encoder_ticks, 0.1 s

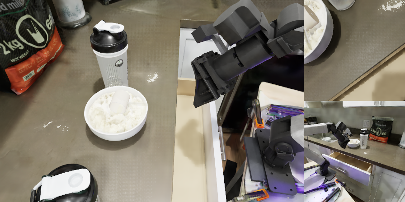R joints -16 57 57 -51 -4 25, 238 -40 92, 61 -11 -79, -54 -79 -30, 32. Camera 317 325 493, 8 -66 -75, -99 -13 0
1863,2696,2691,1462,2008,2328,32

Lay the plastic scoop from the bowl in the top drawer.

1969,2768,2764,1554,2070,2177,32
